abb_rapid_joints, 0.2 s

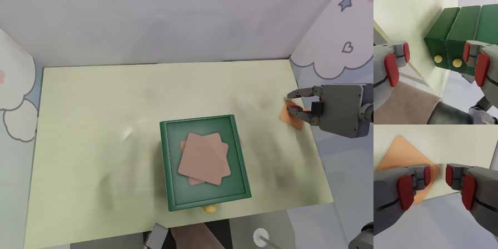R joints -80 104 -100 112 -16 -95 91, 510 -421 21, 48 1 -88, 88 2 48, 38. L joints -94 -93 -74 -92 27 147 121, 139 136 91, 75 -50 -44, 36 -24 90, 106. Camera 285 102 629, 26 -14 -95, -11 -99 12
T_ROB_R: MoveAbsJ [-80.3,104.1,-99.6,112.0,-16.2,-94.8,91.0], vmax, fine, tool0;
T_ROB_R: g_MoveTo 37.9;
T_ROB_L: MoveAbsJ [-94.0,-93.5,-73.7,-92.3,27.5,147.1,121.4], vmax, fine, tool0;
T_ROB_L: g_MoveTo 106.0;

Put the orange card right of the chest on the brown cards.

T_ROB_R: MoveAbsJ [-80.4,103.7,-100.2,112.9,-14.3,-96.7,88.5], vmax, fine, tool0;
T_ROB_L: MoveAbsJ [-93.8,-93.5,-73.7,-92.3,27.6,146.8,121.3], vmax, fine, tool0;
T_ROB_L: g_MoveTo 105.8;
